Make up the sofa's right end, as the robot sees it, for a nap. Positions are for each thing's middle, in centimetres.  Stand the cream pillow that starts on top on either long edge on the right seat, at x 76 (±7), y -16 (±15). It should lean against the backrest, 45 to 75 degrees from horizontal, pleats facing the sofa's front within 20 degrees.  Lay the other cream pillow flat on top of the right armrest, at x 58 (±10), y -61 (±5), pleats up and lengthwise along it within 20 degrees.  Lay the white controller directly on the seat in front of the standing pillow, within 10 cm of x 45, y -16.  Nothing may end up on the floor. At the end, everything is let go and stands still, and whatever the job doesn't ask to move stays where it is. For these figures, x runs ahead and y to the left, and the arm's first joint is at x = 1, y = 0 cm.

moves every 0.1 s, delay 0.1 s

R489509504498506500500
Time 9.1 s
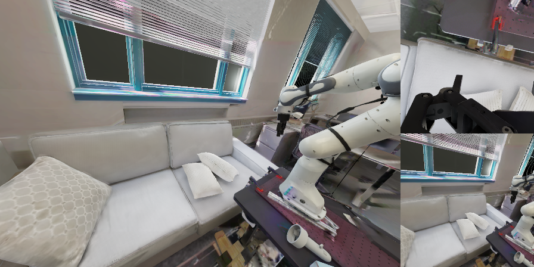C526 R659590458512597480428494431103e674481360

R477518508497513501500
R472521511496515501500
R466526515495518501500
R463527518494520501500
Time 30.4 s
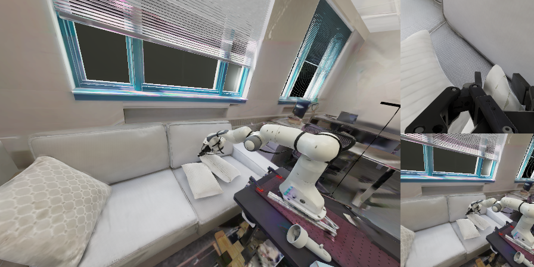C526 R522705531437577511527509596045e611592439

R511510479497492499500
R513509475497491498500
R514507472495490498500
R514506470494489498500
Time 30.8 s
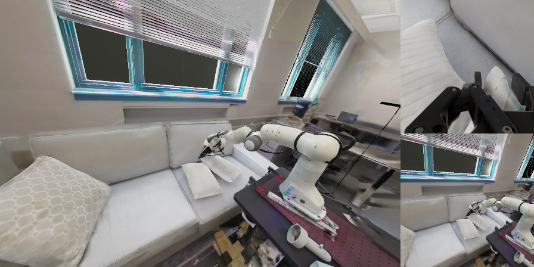C526 R525709528437578506522510597045e611591439

R514505470494488498500
R514504471494488497500
R513504474495489497500
R511503478496492497500
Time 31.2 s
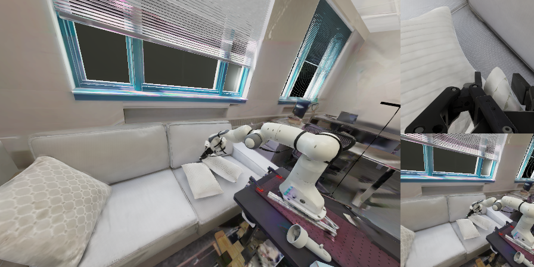C526 R527711524438578498514514598045e612589441

R510503481497492498500
R510503481497492498500
R511503481497492498500
R512503481496492498500
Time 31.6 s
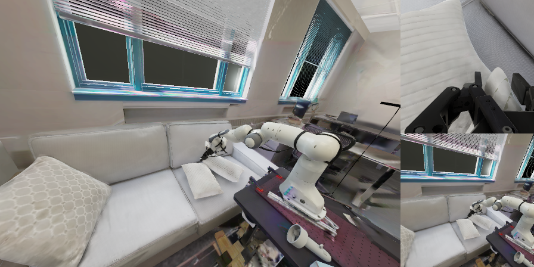C526 R529712520439579491508517598045e612588442

R511503482497492498500
R510502485497494498500
R508501488498496499500
R506500490499497499500
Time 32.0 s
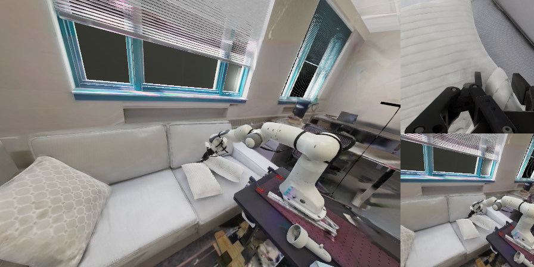C526 R531712518441579487503519598045e613588442

R505500491
R505499491
R505499492
R504500492
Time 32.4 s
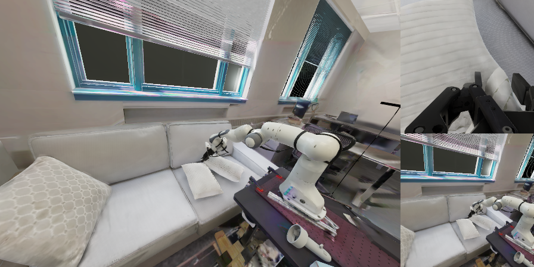C526 R531712517441580486502519598045e613588442

R504502491
R504505491
R503506493
R501505495
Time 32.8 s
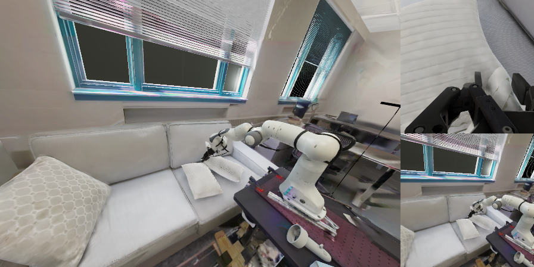C526 R532711516442580485500519598045e612584443

R500504498
R499503501
R499502502
R499501502
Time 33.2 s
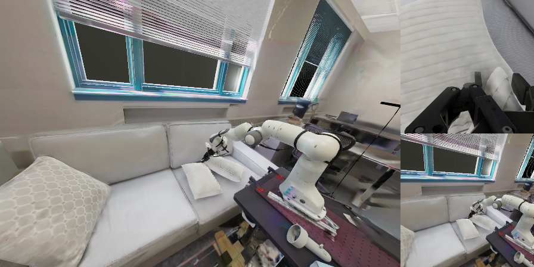C526 R532712515442580484500520598045e612584443

R499501503
R502504503501498500512
R504506503501495499512
R505508503502494499509
R506509504502491498500
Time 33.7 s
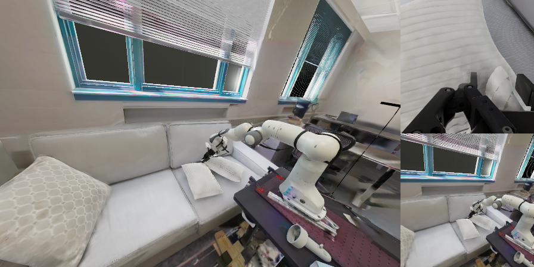C526 R532712514442580483499520598058e612584443

R507510505502490498500
R508512505502490497500
R507511505501493498500
R505509504500496499500
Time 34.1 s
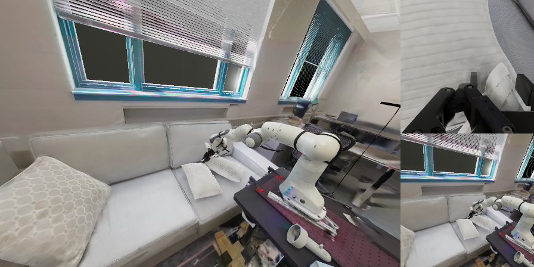C526 R534714515445581481492518598057e613588442

R503507503
R501504502
R501503502
R501503502
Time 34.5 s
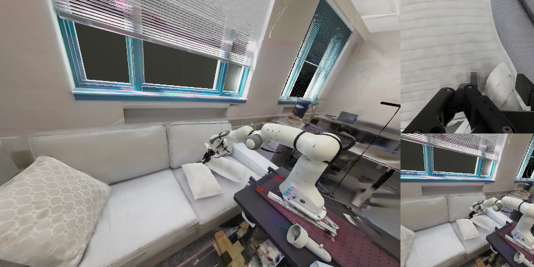C526 R535715515446582480489517598057e615590442

R501502503
R499501503
R497500503
R496498503
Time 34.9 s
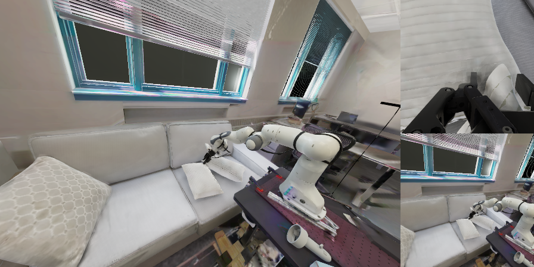C526 R536716515446582478490519598057e616593442

R496498504
R496498504
R496498504
R496498504
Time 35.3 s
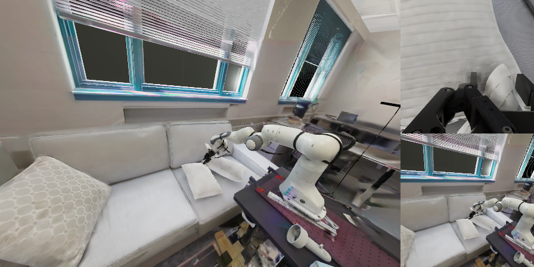C526 R536716515447582478489519598057e617593442

R497498504
R498499502
hold
R502504499
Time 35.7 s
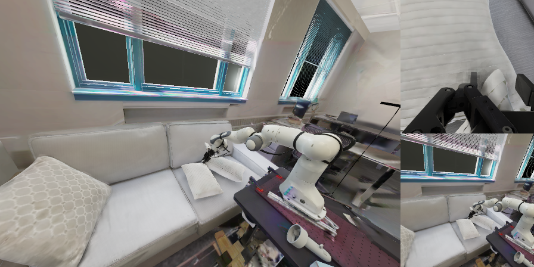C526 R534715516446582479489518598057e617594442

R503505498
R503506497
R503506497
R502506496
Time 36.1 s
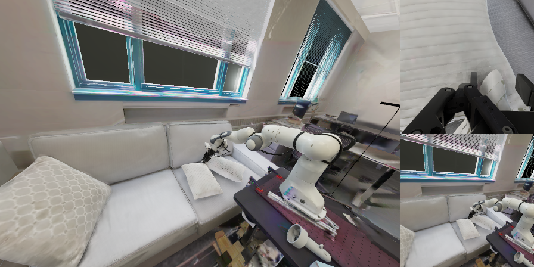C526 R534714516446581479489518598057e617594442

R501505497
R501504498
R501503498
R501502499
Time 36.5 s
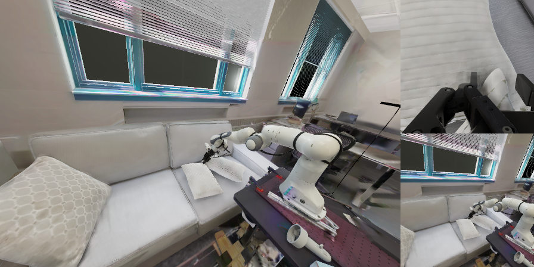C526 R535715516446582479489518598057e617595442

R501502499
R501502499
R503503499500500499512
R505505500501500499512
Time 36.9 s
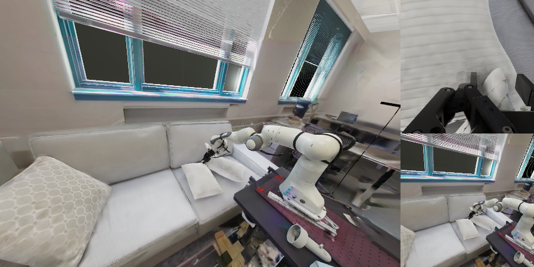C526 R535715516446582479489518598057e617595442

R506507499501500499510
R506506499
R506506500502500499500
R507508500
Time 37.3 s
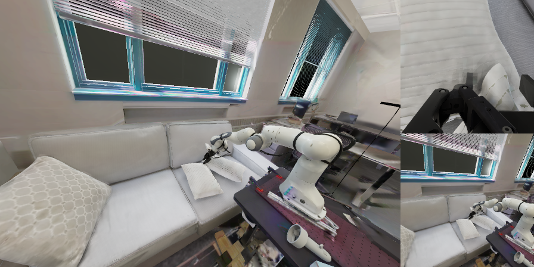C526 R536717516446582480490518598070e618595442

R506506499
R505505499
R505504498
R504504498
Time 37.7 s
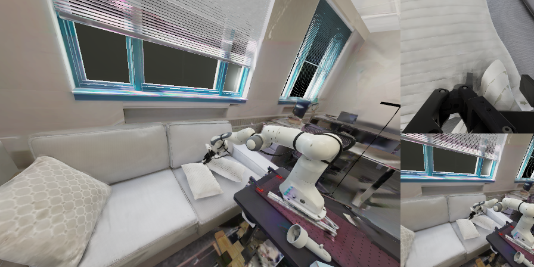C526 R537718516446582481492517598070e618595442

R503503498
R503502498
R503502498
R503502498
R503502498502498500460
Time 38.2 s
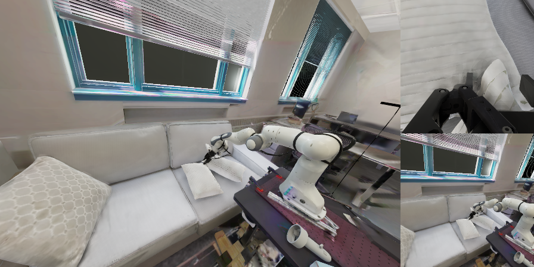C526 R537718516446582481492517598070e618595442

R503502498502498500460
R502501499502498500460
R501500500502497500460
R502500501503497499460
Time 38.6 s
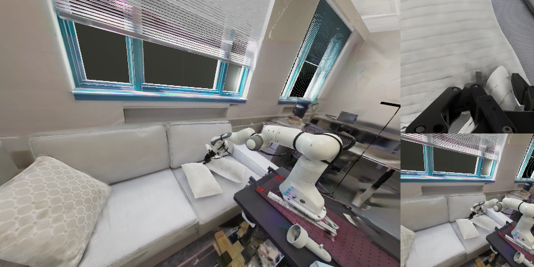C526 R537718516446582481493518598037e618595442

R504502501503497499469
R505503500503497499476
R505503500503497499477
R505503500503497499477
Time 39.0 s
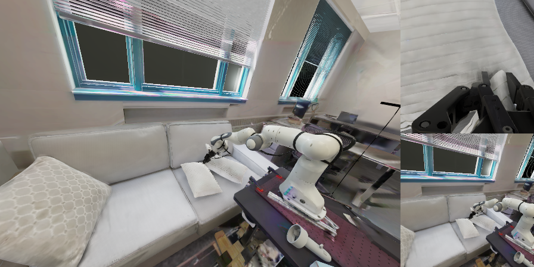C526 R536718516446582481493518598023e618595442

R505503500503497499477
R505503500503497499490
R505503500503497499490
R505503500503497499490
R505503500503497499490
R505503500503497499490
R505503500503497499490
R505503500503497499490
R505503500503497499490
R505503500503497499490
R505503500503497499490
R505503500503497499490
R505503500503497499490
R509499501502498501490
R513495501501500502490
R519493500501500503490
R525491500
R531492498502498500490
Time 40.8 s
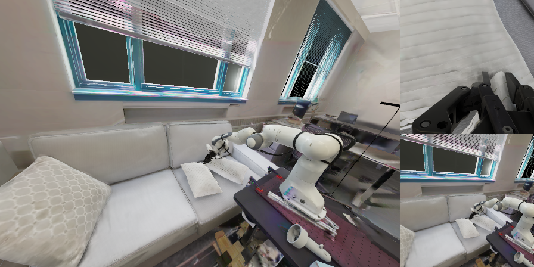C526 R538719516443580481494519598021e619593444

R535493495502496498490
R538493494503495496490
R543494494503495495490
R543495494503495495490
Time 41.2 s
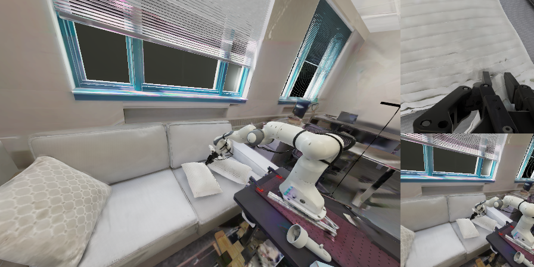C526 R546721515443580481494519598017e620587447

R538488499503496495485
R530482507504496495490
R525479512505497495500
R517477514505497496500
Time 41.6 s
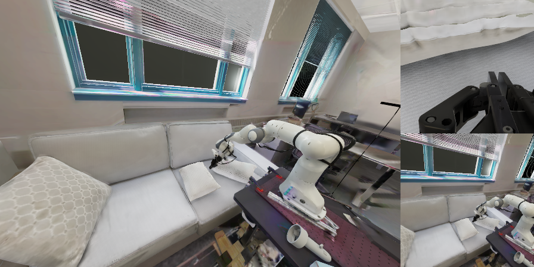C526 R557727510449583479493520598001e622585449

R516480514504498495500
R515482514504498495500
R514483515505498495500
R510481515505498495500
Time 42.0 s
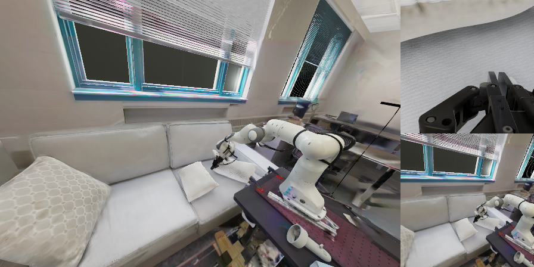C526 R560729509451585479493519598001e622584449

R508481516504498496500
R508481515504498496500
R509482516504498495500
R510484516504498495500
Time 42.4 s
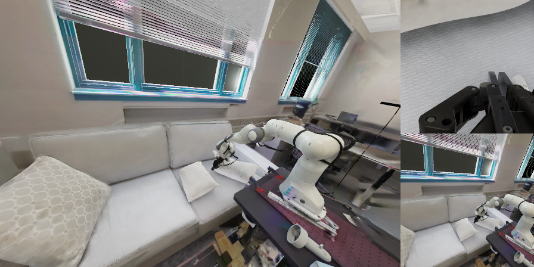C526 R563731508454586480492518598001e621584449

R511485516504499495500
R509484516504499495500
R507483516503499496500
R506482516503499496500
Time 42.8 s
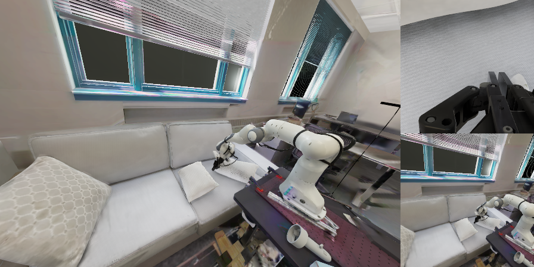C526 R564731508456588480492518598001e620584449

R506482516503499497500
R505482516503500497500
R505481517503500497500
R504482515502500498500
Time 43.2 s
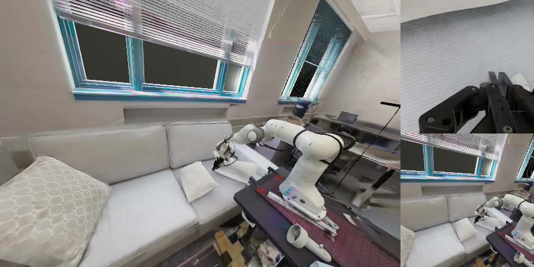C526 R565732509457588481492517598001e620584449

R501483511
R498486505
R496491500
R495496497
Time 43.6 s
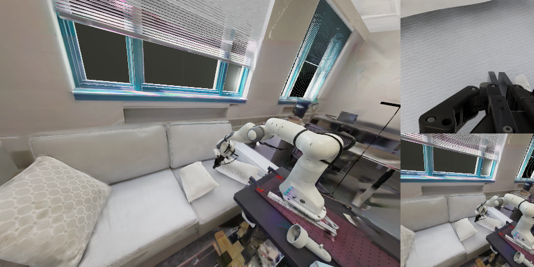C526 R567728513459590483492515599001e619580449

R495499496
R496500497
R497500499
R497500501
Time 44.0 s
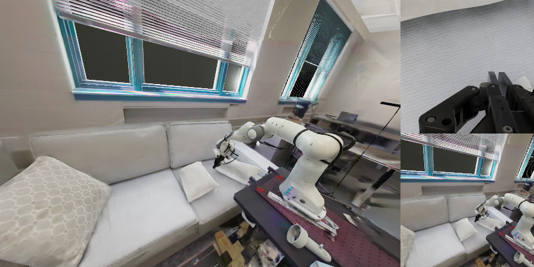C526 R566727512460590482492516598001e619579449

R498499502
R497499502
R498499502
R498500502
R498500501
R498500501
R498500501
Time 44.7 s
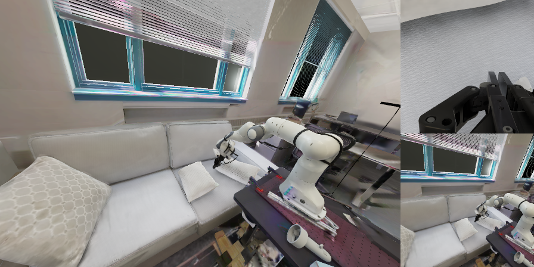C526 R566727512459590482492516598001e619579449

R498500501
hold
hold
hold
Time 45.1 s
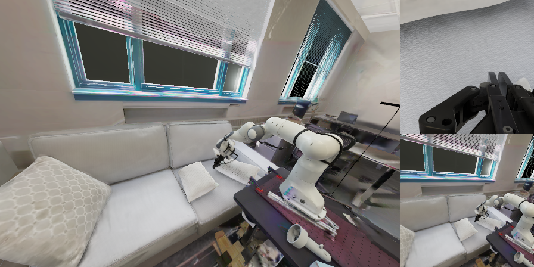C526 R566727512459589482492516598001e619579449

hold
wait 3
R506489501501499500514
R513476502
R519467509503502494540
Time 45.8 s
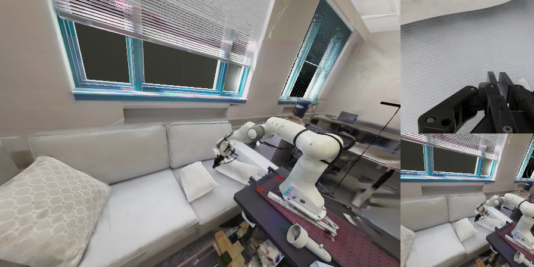C526 R566726513458589482492516598009e619578450

R524460514505505489540
R523467513506506486540
R521478508506506485540
R519489502505505486534
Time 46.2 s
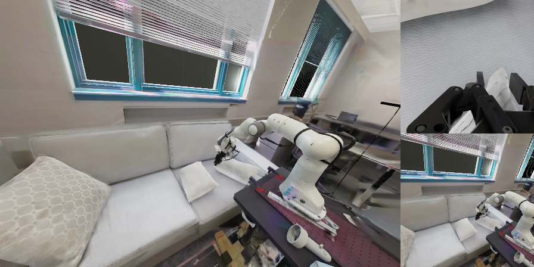C526 R569719518460591486495513599039e619572451

R519496500504505487522
R519499501504505487511
R519498504504505488500
R518497506505504489500
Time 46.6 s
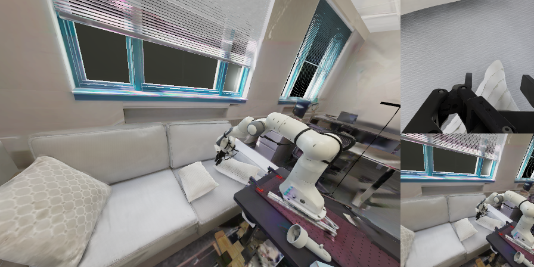C526 R572718519469594491500510600073e615569449

R515497504504503491500
R512497502503502492500
R511497501502501494500
R510497501502501494500
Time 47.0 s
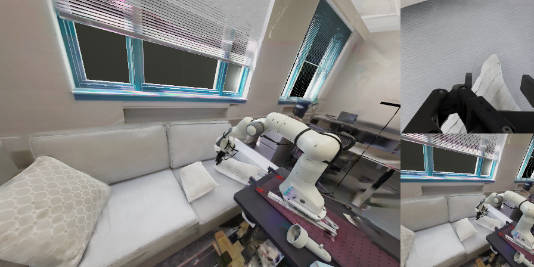C526 R573718521472596493502508600073e613569448

R510497501502501494500
R510497500502501494500
R507497500502501495500
R504496498501500497500
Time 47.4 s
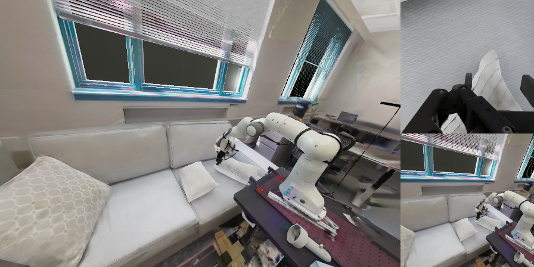C526 R575718521475597494503507600073e612568448

R502496498
R502496499
R502496500
R501498501
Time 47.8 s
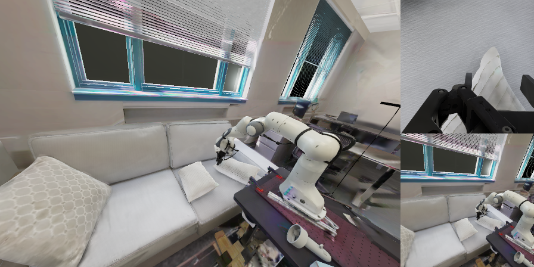C526 R575717521477597495503506600073e611567447

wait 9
R498501500
R498501499
R498501499
R498501500
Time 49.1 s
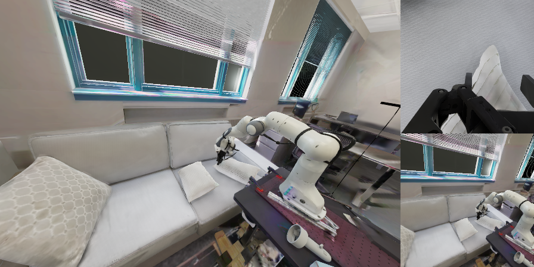C526 R576717521477597495504506600073e611566447

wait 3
R498508501
R496516501
R495523501
R494529502
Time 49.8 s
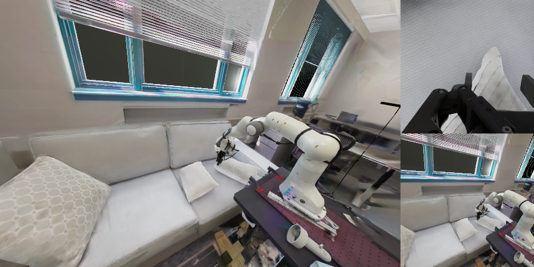C526 R576717520477597494503507600073e611567447

R494530502
R494528503
R494524504
R494517505
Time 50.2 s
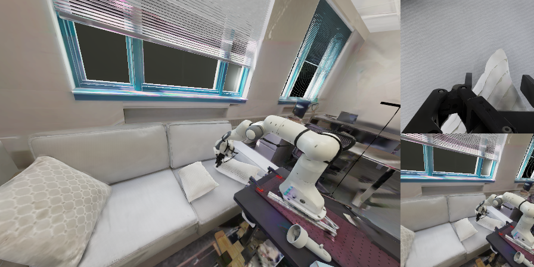C526 R575725519477597494501507600073e612575446

R495514505
R495513505
R496513504
R497514503501503499500
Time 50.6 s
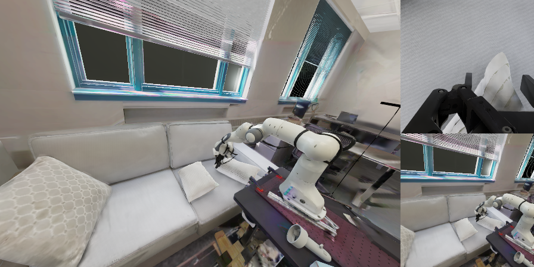C526 R573728520476597494501507600073e613580446

R497514503501503499500
R498512503e507517498
R498509503e506514499
R498506504
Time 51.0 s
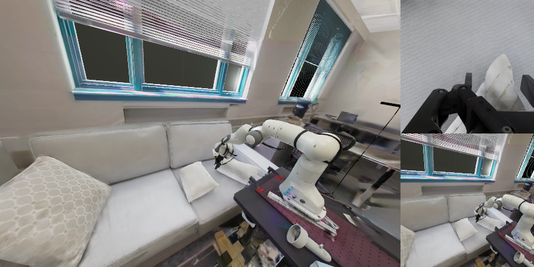C526 R573731519476597494501507600073e614583445

R498504505
R498504504
R497504502
R498504501
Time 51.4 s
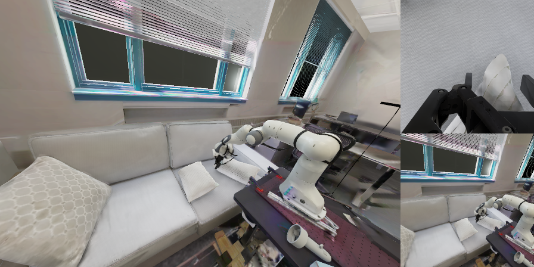C526 R573731520476597494502507600073e615584446

R499503502
R500502502
hold
hold
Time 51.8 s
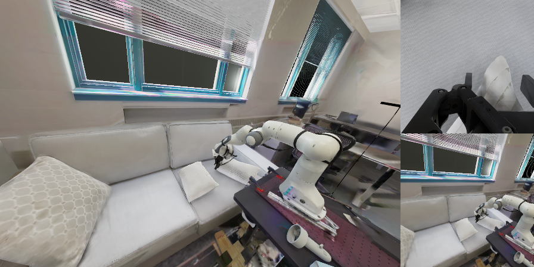C526 R573732520476597495504506600073e616585445

hold
hold
hold
hold
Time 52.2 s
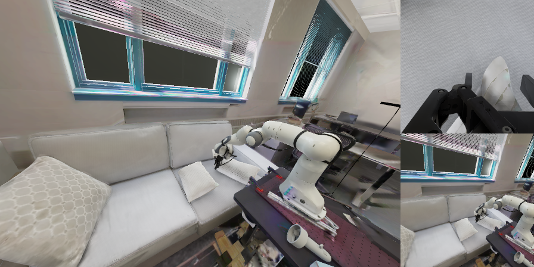C526 R572732521476597495504506600073e615586445

hold
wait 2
R502500500499500500460
R502500500499500500460
R501500500499500500460
